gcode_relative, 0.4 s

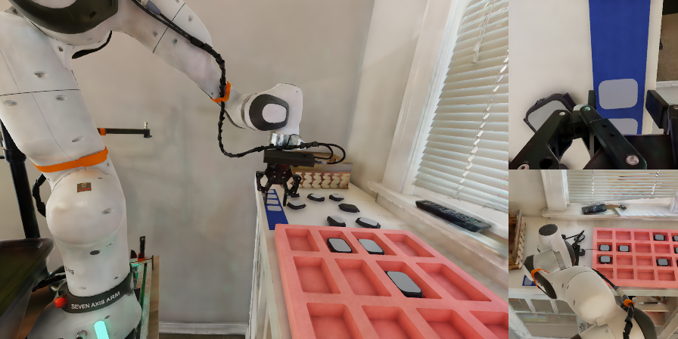R 456 44 24, -3 -1 -100, -92 39 2, 56. Camera 150 -474 286, 39 89 -26, 92 -38 7

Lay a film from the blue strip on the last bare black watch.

G91 G1 X-0.2 Y-0.3 Z-0.6 A0.1 B-0.1 C0.3 S55.6
